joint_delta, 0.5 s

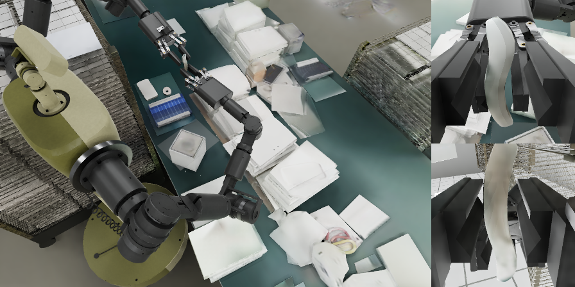R joints -52 79 65 -76 111 69 111, 457 32 472, -1 100 4, -100 -2 7, 21. L joints -55 92 101 -101 -76 -87 -44, 455 49 519, 0 -94 -34, -100 0 1, 29. Camera -12 -624 1235, 36 38 -85, 73 -69 0

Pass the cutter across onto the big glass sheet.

R504499502505501503498479 L503500500504499499503471
